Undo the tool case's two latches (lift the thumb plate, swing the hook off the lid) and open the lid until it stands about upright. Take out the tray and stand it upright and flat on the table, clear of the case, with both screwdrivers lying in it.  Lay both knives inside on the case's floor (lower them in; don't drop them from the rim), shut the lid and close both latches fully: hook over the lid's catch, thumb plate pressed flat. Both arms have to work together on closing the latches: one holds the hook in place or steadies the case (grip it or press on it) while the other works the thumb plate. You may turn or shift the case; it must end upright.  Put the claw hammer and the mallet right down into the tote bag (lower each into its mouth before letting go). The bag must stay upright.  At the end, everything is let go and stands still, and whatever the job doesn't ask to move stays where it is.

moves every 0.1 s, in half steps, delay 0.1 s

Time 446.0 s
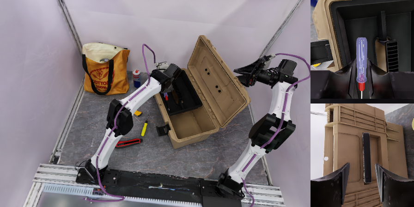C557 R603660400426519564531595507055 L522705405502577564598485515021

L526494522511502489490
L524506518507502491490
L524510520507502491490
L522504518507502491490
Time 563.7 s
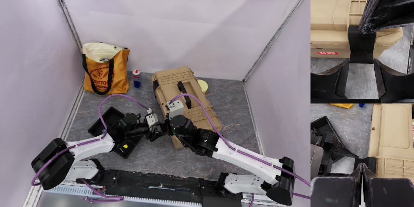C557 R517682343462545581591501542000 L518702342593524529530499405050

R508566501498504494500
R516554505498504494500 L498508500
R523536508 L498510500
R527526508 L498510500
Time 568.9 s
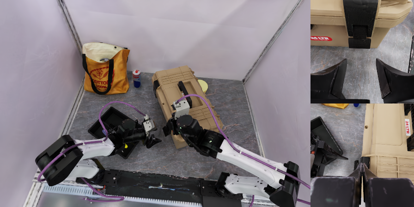C557 R525684346465545582592501538000 L514714339592528528531495405060

R504522496498494496500 L509466511512502495500
R498510498500494498500 L509462511511502493500
R494498500500494500500 L511464513511502491500
R492494499500494500500 L509468511511502493500
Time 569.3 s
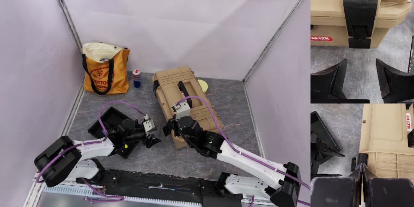C557 R526687345466547582592499539000 L514713339592527528530497405060

R492496499500494500500 L507476508508502493500
R492494499500494500500 L506482504506502496500
R494494498 L504488502504502496500
R494494500 L502492500
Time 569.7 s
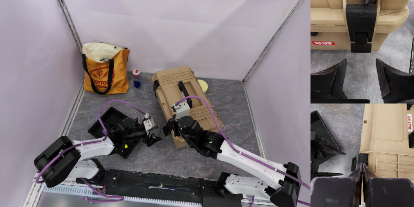C557 R526688345465547581592499540000 L515711340593525528530499405060

R496494500 L502496500
R498494502
R498494502
R498494502
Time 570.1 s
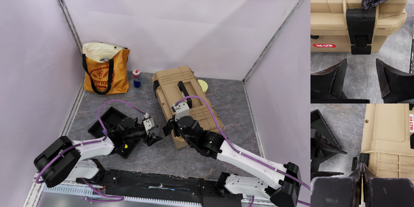C557 R526688345464548580591499541000 L515710340593523528529500404060

R498494502 L498504498
R498494502 L498504498
R498496502 L498504498
L498504500
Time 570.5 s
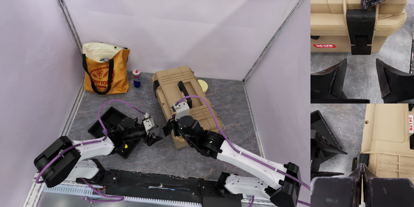C557 R525687345464547580591499541000 L515710340593523528529500404060

L498504498
L498504498
R502514502 L504508500498500502466
R506526504 L508514503498500502465
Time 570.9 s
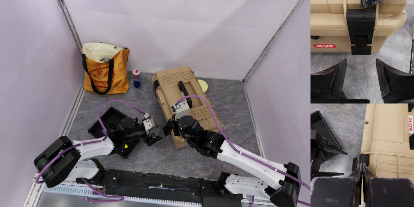C557 R525687345464547581591499541000 L515710340593523528529500404055

R506532504 L517522507498500502476
R508542499 L525528510
R506540496 L527522512
R504532496 L529510512504500496500
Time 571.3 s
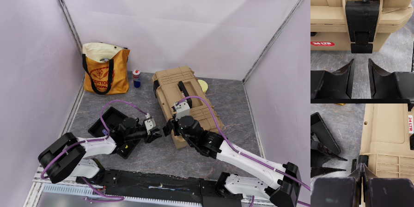C557 R526689346464546581591500540000 L516715341592527527529498404026

R504526496 L531500512506500494500
R506524496 L531502514506498496500
R506526494 L533504513
R508528493 L533502513
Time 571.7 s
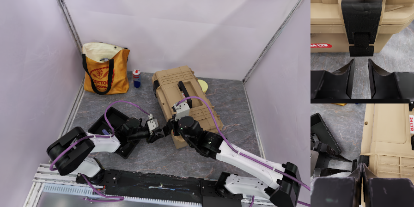C557 R525689346463545581591501541000 L520716342593526526528499404026

R508524493 L527500512
R506520494 L525498510
R506520494496498494500 L523498510
R506518494496498494500 L525498510
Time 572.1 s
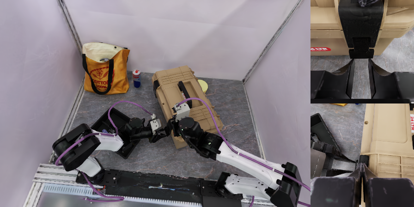C557 R525690346463544582591501541000 L522717343593525527528500404026

R506518496496498494500 L527498512
R508518495496500494500 L527494512
R508518495495500492500 L523492510
R508516495496500494500 L517490507
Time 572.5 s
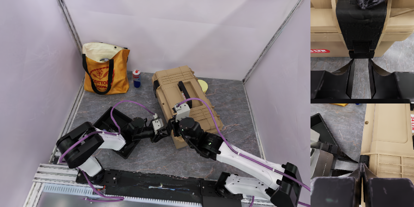C557 R525690346462544582591502541000 L524718344593526527528500404026

R506516496496500494500 L512492505
R506516496496500494500 L510498503
R506516496496500494500 L508500503
R506516496496500494500 L508502503
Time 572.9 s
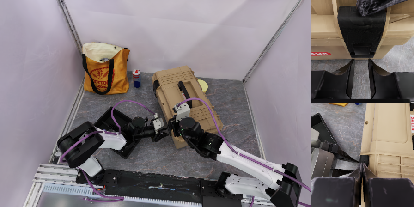C557 R525690346462544582591501541000 L525716344593524527528501404026

R506516496496500494500 L508502501
R506516496496500494500 L504502502
R504514496496500494500
R504512496
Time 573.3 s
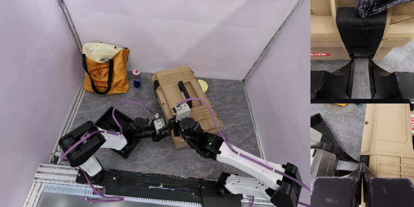C557 R525690346462544582591501541000 L526717344593524528529500404026

R504512496
R504512496
R504512498
R504512498
R504510496
R504510496
R504510496
R504512496
R504512496
R502496498 L488496495500502498534
R500480500 L473496490500502498534
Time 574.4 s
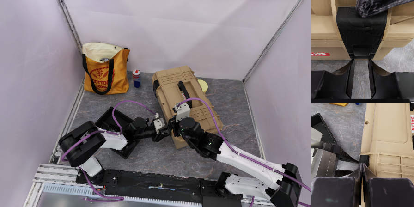C557 R525690346462544582591501541000 L526717345593524529530500405036

R500454500 L448492480500504498524
R498424500 L423488470
R509402493 L399484470498494500500
R517378489507500509500 L391486472496484504500
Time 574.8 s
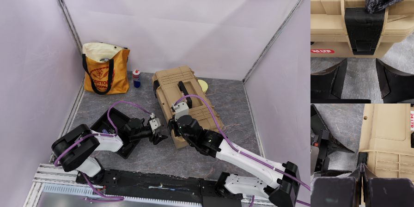C557 R528690344467554577591495542000 L519712344593519532532501405060

R527360484514502519500 L390496481491472509500
R536348479518502525500 L389508493487458511500
R535352481522502528500 L400528502481456516500
R527356486525502532500 L408548505477458518500
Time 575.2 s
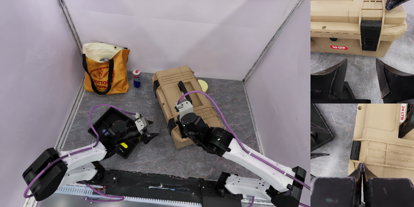C557 R535684339470560575590492543000 L507700342590511543543504410060

R506376500525502532500 L434566505475470520500
R489392511524502530500 L454578502476482522500
R477400520525502532500 L470578496477490520500
R472398524527502534500 L475568494481494516500
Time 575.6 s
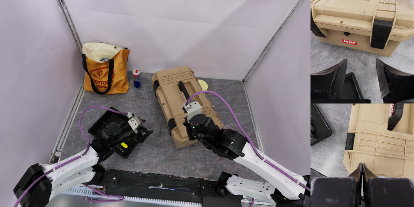C557 R540680335471561574590490543000 L500699344583515554555502416060

R470396526529502536500 L479560494485496513500
R468394527529502538500 L481556493487496513500
R468398527527502536500 L483546493489498511500
R472412524525502532500 L490528495492500507500
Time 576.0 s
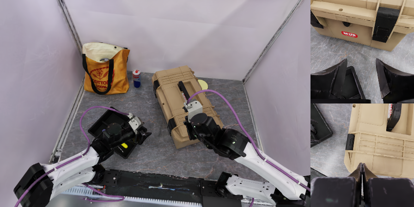C557 R540676336470559575590492542000 L498705344581521555556501417060

R476434522520502526500 L496512498
R479460518516502519500
R483476515511502513500 L504496498
R487484513507502509500 L504496498
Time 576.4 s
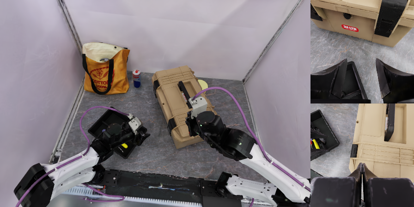C557 R538668337465550579591498542000 L497708344579525556557500418060

R493492509504502506500 L504496498
R496500504 L504494498
R498504502 L504496498
R500508500 L504496498
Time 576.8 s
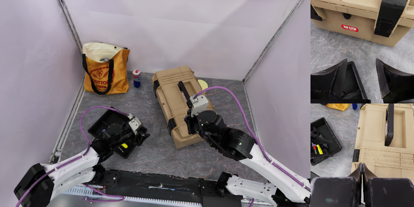C557 R536665339463545581591500541000 L497708343580525555557500418060

R502510500 L502496498
R500512498 L502496500
R500512498 L502496500
R500510498 L502496500
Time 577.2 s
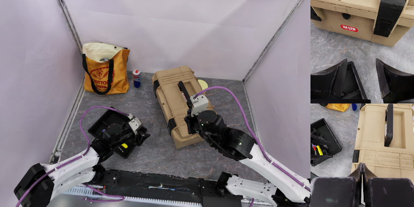C557 R536666339463545581591500541000 L497708343580525555557500418060

R500508498 L500496500
R500506498 L500496502
R500504498 L500496502
R502504498
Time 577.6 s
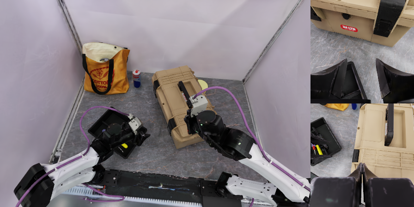C557 R536666339464546581591500541000 L497708343580525555557500418060

hold
hold
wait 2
R500500498500498498540
R500500498500498498540
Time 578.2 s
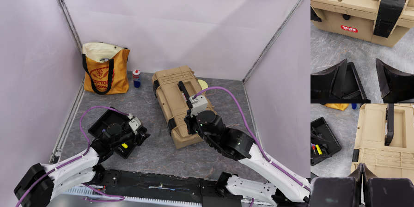C557 R536667339464546581591500541007 L497708343580524555557500418060

R500500498500500500540
R500500500500500500522
R500500500500500500518
R500500500500500500510
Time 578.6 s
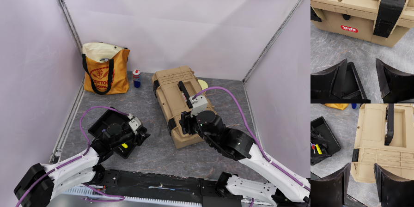C557 R536667339464546581591500541059 L497708343580524555557500418060

hold
hold
hold
hold
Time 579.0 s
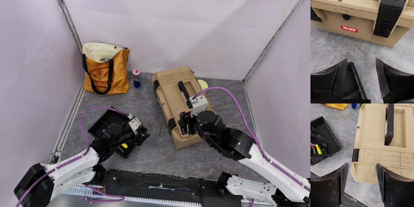C557 R536667339464546581591500541059 L497708343580524555557500418060

hold
hold
hold
hold
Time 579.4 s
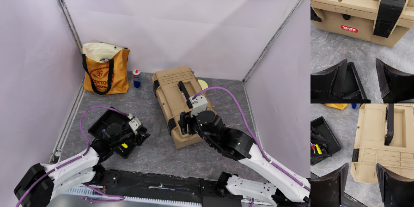C557 R536667339464546581591500541059 L497708343580524555557500418060

hold
hold
hold
hold
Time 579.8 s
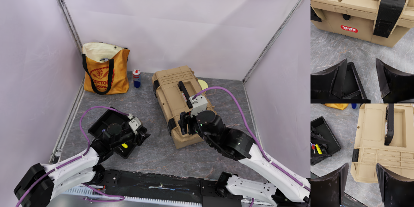C557 R536667339464546581591500541059 L497708343580524555557500418060

done
